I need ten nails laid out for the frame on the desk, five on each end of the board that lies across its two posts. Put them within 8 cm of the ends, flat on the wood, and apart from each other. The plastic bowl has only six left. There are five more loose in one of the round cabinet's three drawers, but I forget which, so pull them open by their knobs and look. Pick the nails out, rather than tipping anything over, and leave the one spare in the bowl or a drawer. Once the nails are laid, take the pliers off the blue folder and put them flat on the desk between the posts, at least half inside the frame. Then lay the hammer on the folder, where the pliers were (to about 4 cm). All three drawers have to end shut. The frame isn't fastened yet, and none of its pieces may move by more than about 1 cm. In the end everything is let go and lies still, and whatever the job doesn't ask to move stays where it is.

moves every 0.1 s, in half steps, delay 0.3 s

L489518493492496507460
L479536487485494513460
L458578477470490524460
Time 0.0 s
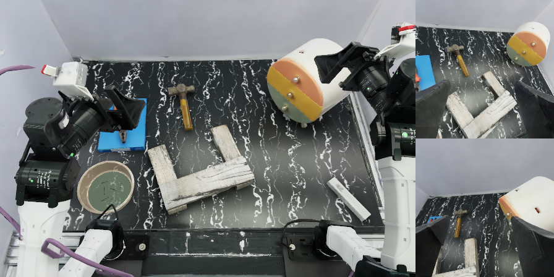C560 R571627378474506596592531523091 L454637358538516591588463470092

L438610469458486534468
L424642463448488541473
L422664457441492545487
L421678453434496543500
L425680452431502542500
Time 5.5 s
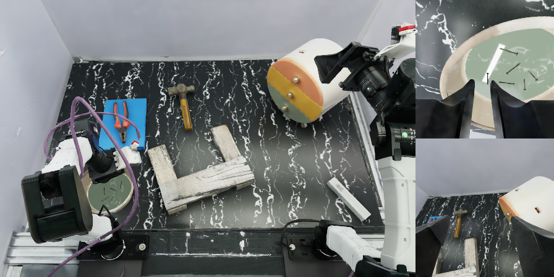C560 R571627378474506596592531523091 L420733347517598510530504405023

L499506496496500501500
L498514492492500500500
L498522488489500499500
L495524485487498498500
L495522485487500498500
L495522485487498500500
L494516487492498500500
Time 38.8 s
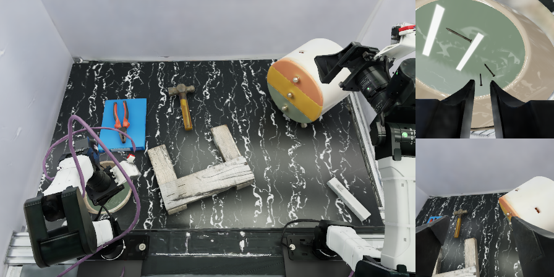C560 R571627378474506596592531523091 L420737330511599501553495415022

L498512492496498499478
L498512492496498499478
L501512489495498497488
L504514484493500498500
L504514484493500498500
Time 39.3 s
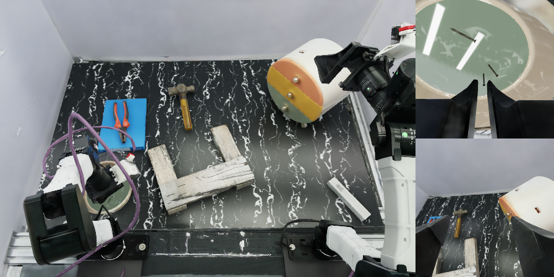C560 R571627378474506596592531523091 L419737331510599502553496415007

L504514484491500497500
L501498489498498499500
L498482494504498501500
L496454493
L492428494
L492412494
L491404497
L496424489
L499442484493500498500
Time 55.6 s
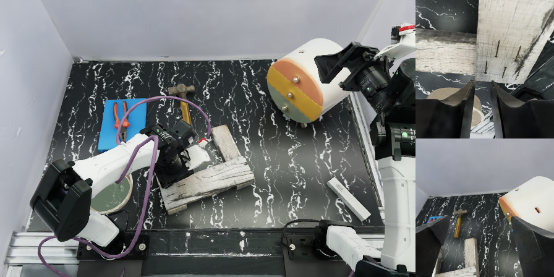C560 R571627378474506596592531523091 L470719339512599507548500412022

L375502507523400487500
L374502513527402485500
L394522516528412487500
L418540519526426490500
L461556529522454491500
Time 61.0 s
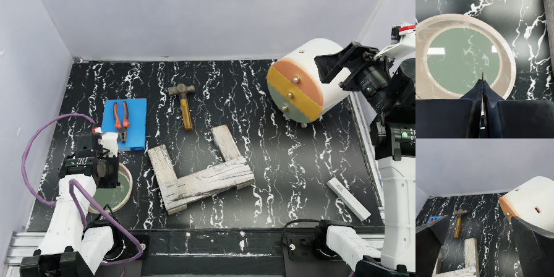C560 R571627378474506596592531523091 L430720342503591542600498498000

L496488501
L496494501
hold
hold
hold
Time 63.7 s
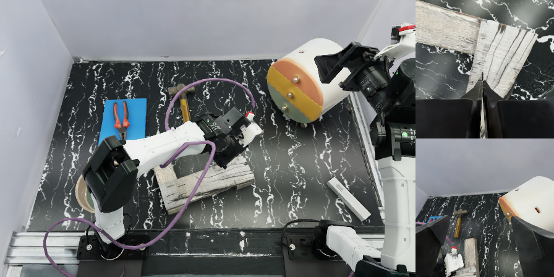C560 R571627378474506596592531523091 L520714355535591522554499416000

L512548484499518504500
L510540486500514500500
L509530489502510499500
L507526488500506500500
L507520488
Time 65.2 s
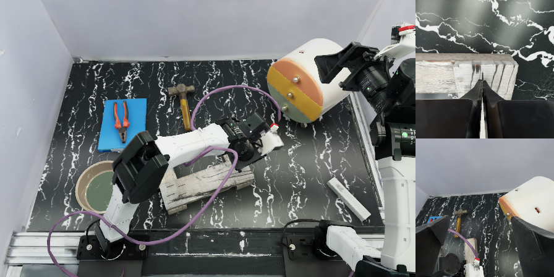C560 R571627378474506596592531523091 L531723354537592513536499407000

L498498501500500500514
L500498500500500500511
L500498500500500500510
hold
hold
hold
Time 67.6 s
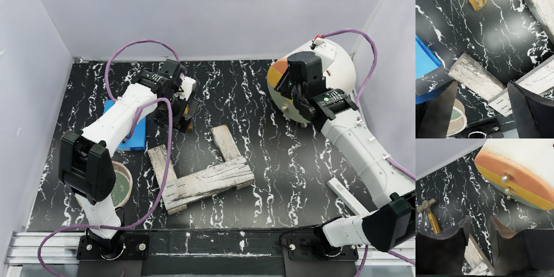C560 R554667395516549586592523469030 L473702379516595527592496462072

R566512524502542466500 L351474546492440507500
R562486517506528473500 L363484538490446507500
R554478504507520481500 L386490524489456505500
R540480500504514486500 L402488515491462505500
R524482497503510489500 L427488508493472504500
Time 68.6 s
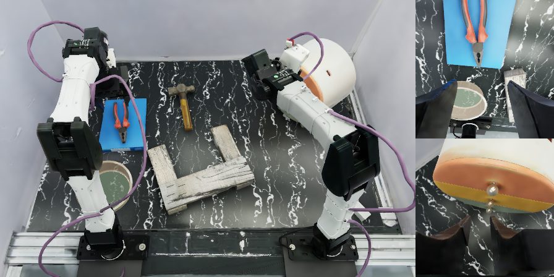C560 R559683408557545569578498437030 L428695397498596528598497518072

R507500496 L484492495497492505500
R503506495 L484492496499492504500
R501506498 L485494498499492504500
R499506498 L487496498499494502500
R498506501 L491498499
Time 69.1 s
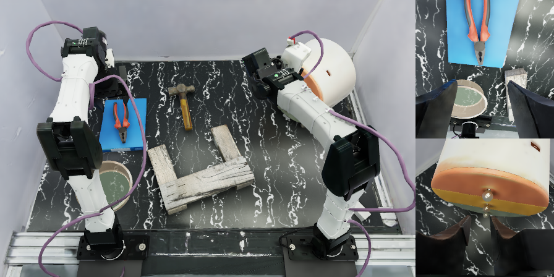C560 R561681408560542568576497435030 L427694397497596527598498519072

R498504501
hold
hold
hold
R511500509501496502500
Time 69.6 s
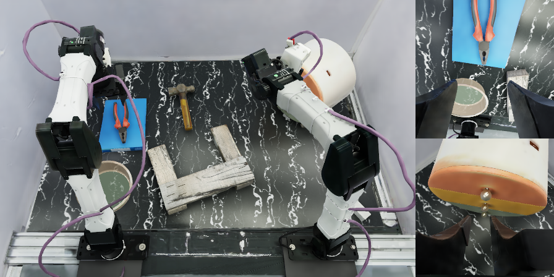C560 R561682407561542568576495435030 L425693396495596527598499522072

R524500518
R535500527501492502500
R538504530499490504500
R525506526500490506500
R510502524504490507500
R496498516505490509500
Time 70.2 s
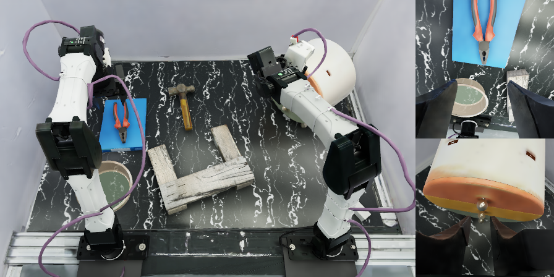C560 R566682410562541567575493435030 L425693396495596527598499522072

R492500509504492507500
R490500503502492508500
R492502502502494508500
R494502500502494508500
R494502500502494508500
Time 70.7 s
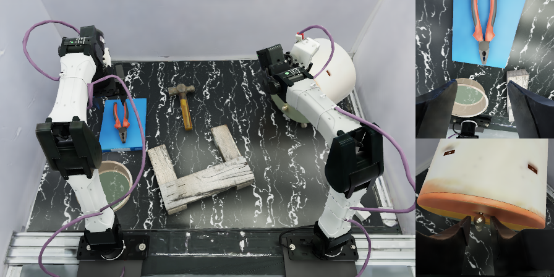C560 R569683413561542568577493436030 L425693396495596527598499522072

R496500499502496506500
R498490499504498505500
R498484499506498505500
R499484498
R502490499
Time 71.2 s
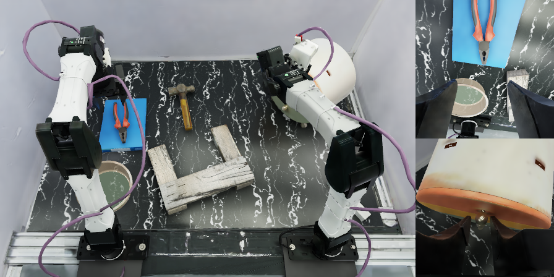C560 R568685413558544569578493438030 L425693396495596527598499522072

hold
R500506500
R500508500
R500508500
R500508500
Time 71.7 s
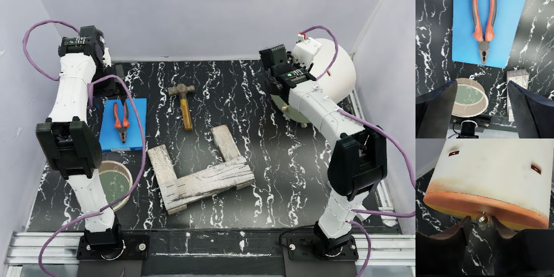C560 R568682413557543570579497438030 L425694396495596526598499522072

R500508500
R500508500
R500506500
R500506500
R500506500
R498506501
R498504501
R498504501
R500504500
R500504500499502498470
R500504500499502498470
R501504502499502498482
R502504501499502498485
R502504501499502498485
R501504502499502498485
R489504491
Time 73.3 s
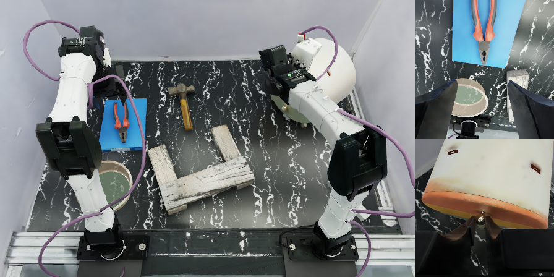C560 R568682413557543570579497438016 L425694396495596526598499522072

R476502482
R458502467
R444502454
R438502448
R435502445
R435502445
R435504445
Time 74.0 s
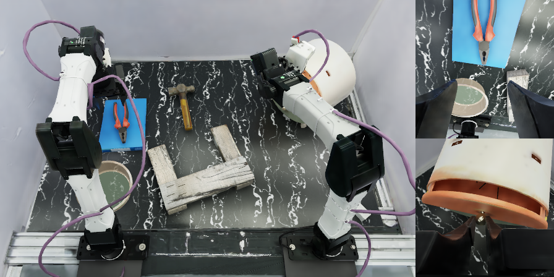C560 R563682410559541570577496437016 L425694396495596526598499522072

R435502445
R437502444495498504490
R442502447495498504490
R447502451495498504490
R458504458495498504490
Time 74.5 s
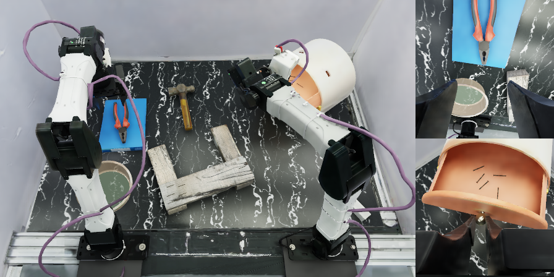C560 R552682401559540570577496437016 L425694396495596526598499522072

R466504464495498504490
R477504473495498504490
R485502479495498504490
R491502484495498504490
R494502487495498504490
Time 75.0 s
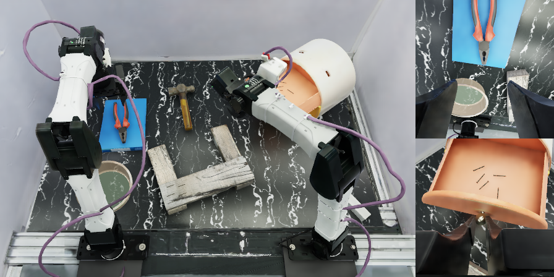C560 R544682395559539570577496437016 L425694396495596526598499522072

R494502487495498504490
R494502487495498504490
R495502489495498504490
R495502491495498506490
R498502494
R498502494
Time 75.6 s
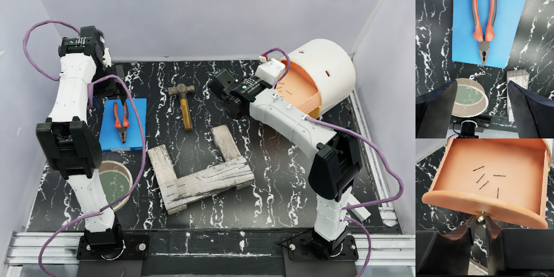C560 R543682394559540570578496437016 L425694396495596526598499522072

R499502496
R499502496
R499502496
hold
R499498496
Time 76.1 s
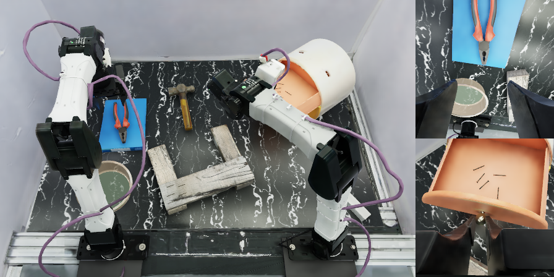C560 R542682394559540570578496437016 L425694396495596526598499522072

R499496496
R499494496499500498514
R501494498499500498513
R501494498501500498512
R502486506507502496500
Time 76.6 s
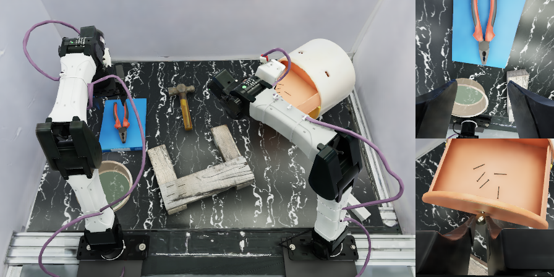C560 R542682394558543570578497438016 L425694396495596526598499522072

R503480510513502494500
R503480510513502494500
R505480511513502494500
R494478500513504494500
R480480489511502495500
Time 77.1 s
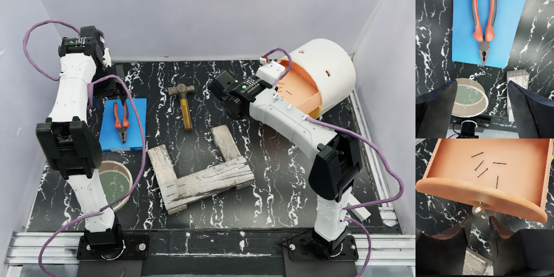C560 R542684391556547568579494439028 L425694396495596526598499522072

R479454473499498498500
R487436464485494498500
R510428464464482498483
R526434463443470499483
R536478468424454496487
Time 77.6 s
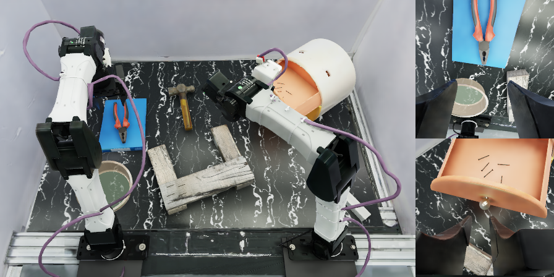C560 R537678390555544571580498440028 L425694396495596526598499522072

R545504478413442495500
R542530487411426496500
R533534490415414501500
R520526496429402507500
R513514500443392513500
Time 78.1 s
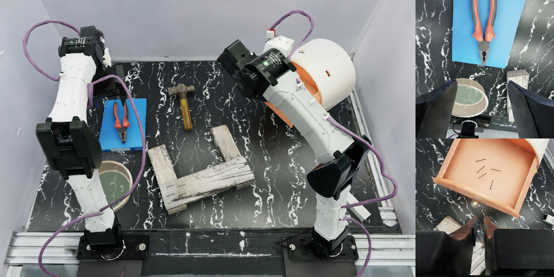C560 R543665387542563565589487456011 L425694396495596526598499522072

R507502504464386517500
R503484510483382526500
R500468513501380531500
R501458516511378536500
R502466527513388536500
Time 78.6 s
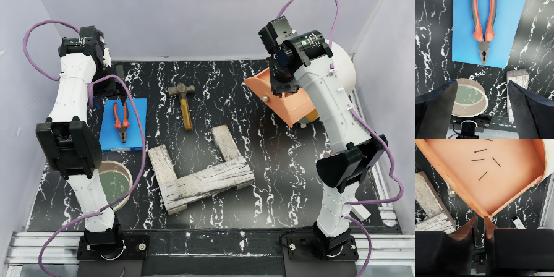C560 R553669387513587547598481509011 L425694396495596526598499522072

R504482534510396533500
R498492534508420525500
R488506529502438520500
R479516513498458515500
R475512501498470513500
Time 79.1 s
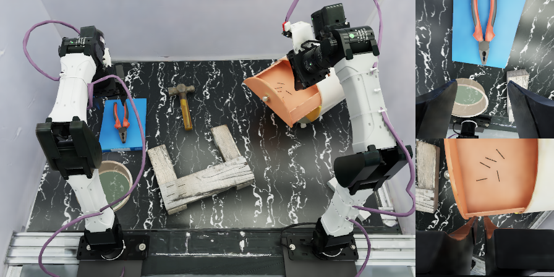C560 R562663390474586544581495559011 L425694396495596526598499522072

R477502501500480513500
R479500500500486513500
R482500501500488513500
R482500503500490513500
R484500503499490511500
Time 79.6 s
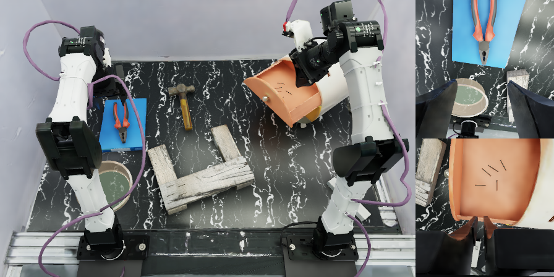C560 R563665392464585539569497572011 L425694396495596526598499522072

R489502504499494509500
R493502504500496506500
R497502503
hold
hold
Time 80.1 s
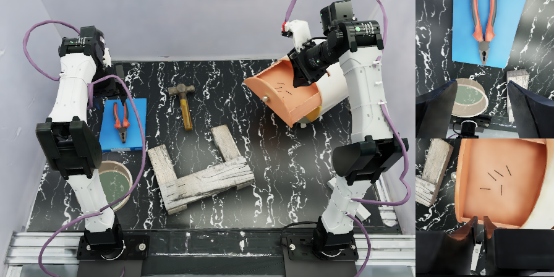C560 R561665392459583536566500575011 L425694396495596526598499522072

hold
hold
R507516510497502497511
R514532517496502493511
R521568529491502490508
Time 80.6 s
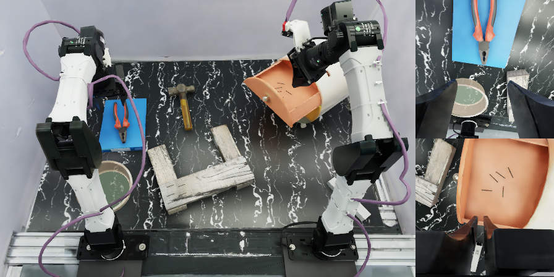C560 R560665392457583536565501576011 L425694396495596526598499522072

R528598537487502485500
R536592548483502478500
R542570556484502474500
R529548548489502476500
R520538519492502481500
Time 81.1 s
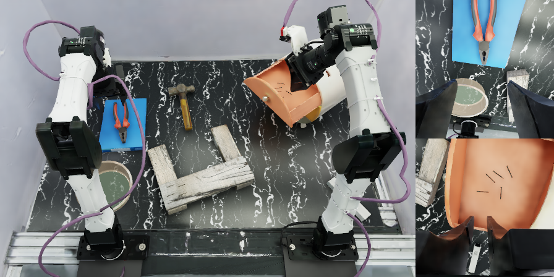C560 R562673395459586531565504576021 L425694396495596526598499522072

R510532491491502486500
R503526491495502491500
R502516499501502491500
R497508503506502494500
R496496501506502494500
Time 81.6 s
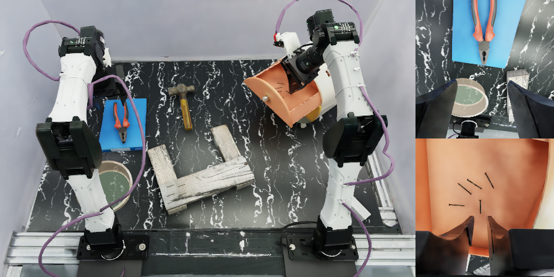C560 R565685403466591524566505575021 L425694396495596526598499522072

R496486499506500494500
R498486499506500494500
R498486494505500494500
R498486494505502494500
R500486492503502495500
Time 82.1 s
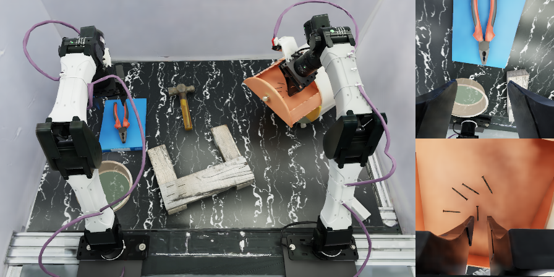C560 R565689404467591524566504575021 L425694396495596526598499522072

R500486492
R500486492
R502486493
R502490493
R501496496
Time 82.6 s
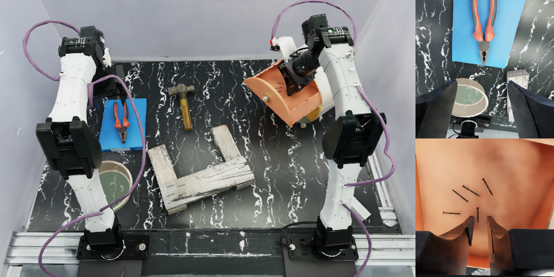C560 R564689405469592525566502575021 L425694396495596526598499522072

hold
R499504498
R500506500
R500504500
R500504500
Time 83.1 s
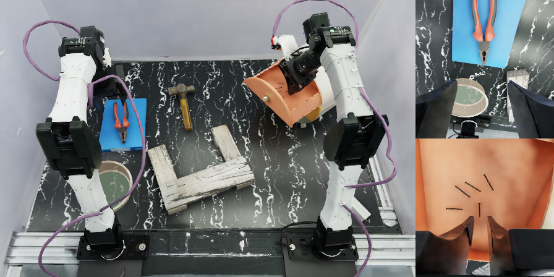C560 R565687404469591526566501575021 L425694396495596526598499522072

R500504500
R500504500
R501504502
R501504502
R501504502
R499504502
R499504502
R501502502
R501502502
R499510502
R497516505
R495522506
R494528506
R492526507
R490522507
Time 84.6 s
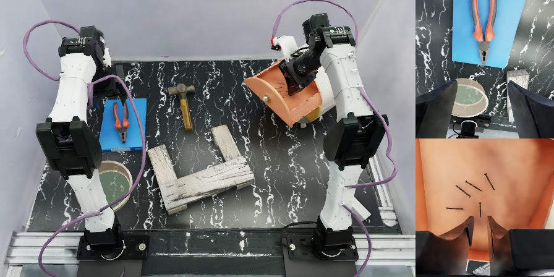C560 R565688403469592525566501575021 L425694396495596526598499522072

R490522507
R490522507
R490522507
R490522507
R490522507
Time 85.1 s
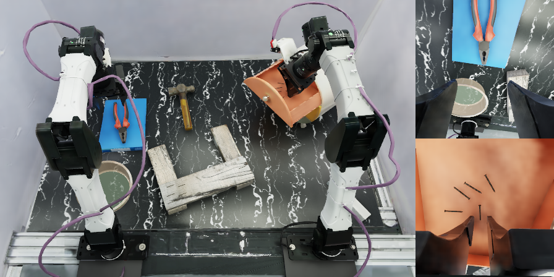C560 R565689403469592526567501574021 L425694396495596526598499522072

R490522507
R490522507
R491522505
R491522505500498500478
R491522505500498500478
R490522503498498501488
R492520500
R492520500
R492520500
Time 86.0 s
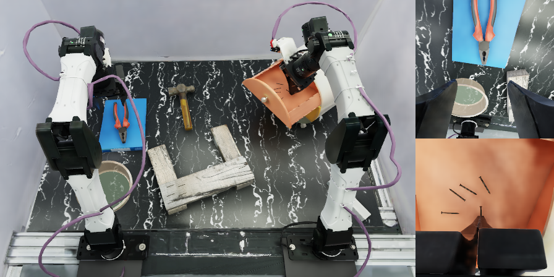C560 R565689404470591528567499574000 L425694396495596526598499522072

R499502496
R505484490
R516458483
R523434474
R526406461505502503500
R523392447512504505500
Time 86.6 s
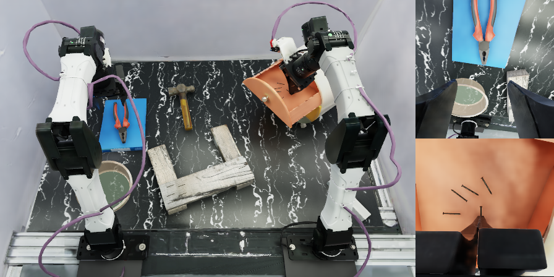C560 R564689404470591528567499574000 L425694396495596526598499522072

R518396436514508506500
R512382436523510508500
R508394443523508508500
R507414456521508506500
R507448475512506505500
